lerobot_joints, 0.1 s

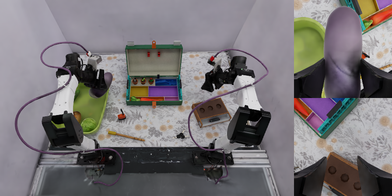R joints -13 85 71 -47 -44 -42, 345 -281 191, 49 59 -64, 69 -71 -12, 54. L joints 9 84 78 -54 31 22, 333 277 211, 50 -45 -74, -44 -87 23, 59. Camera -209 11 972, 51 3 -86, 1 -100 -3
{"right_j1.pos": -13.3, "right_j2.pos": 85.4, "right_j3.pos": 71.3, "right_j4.pos": -46.7, "right_j5.pos": -44.0, "right_j6.pos": -41.8, "right_grip.pos": 58, "left_j1.pos": 8.5, "left_j2.pos": 84.3, "left_j3.pos": 77.9, "left_j4.pos": -54.2, "left_j5.pos": 31.3, "left_j6.pos": 22.1, "left_grip.pos": 63}

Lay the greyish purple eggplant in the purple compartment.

{"right_j1.pos": -13.3, "right_j2.pos": 85.4, "right_j3.pos": 71.3, "right_j4.pos": -46.7, "right_j5.pos": -44.0, "right_j6.pos": -41.8, "right_grip.pos": 58, "left_j1.pos": 2.2, "left_j2.pos": 86.5, "left_j3.pos": 77.5, "left_j4.pos": -51.4, "left_j5.pos": 32.6, "left_j6.pos": 24.5, "left_grip.pos": 19}
